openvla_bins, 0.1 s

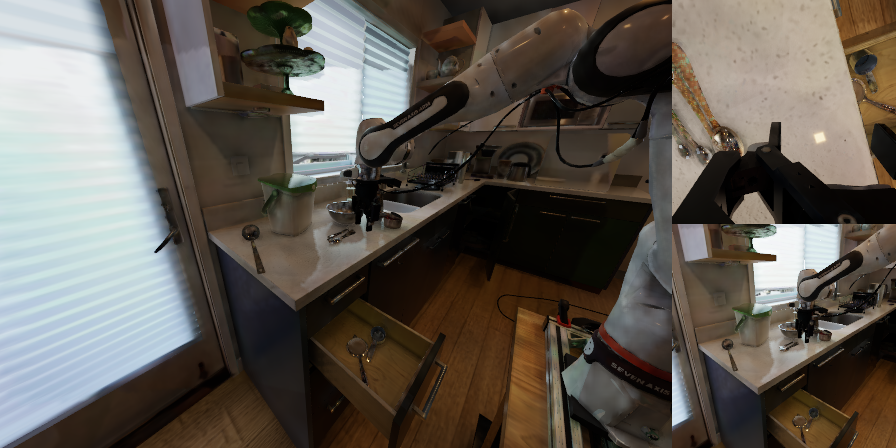R 98 8 761, -3 93 36, 44 34 -83, 69. Camera 377, 1 -93 -37

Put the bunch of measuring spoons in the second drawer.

117 122 140 128 113 122 200
